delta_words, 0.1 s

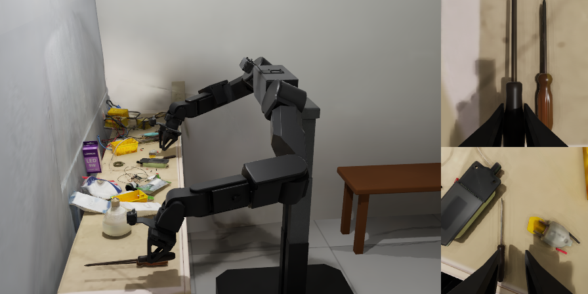R -245 736 2016, -38 90 -19, -47 -1 88, 29. L -183 730 1153, -42 91 -5, -9 1 100, 23. Base. Camera 787, 0 34 94, 100 0 0

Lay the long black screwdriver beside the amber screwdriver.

R right 8 down 2 near 1 tipaway 0 open 1 L close 23 B500500500
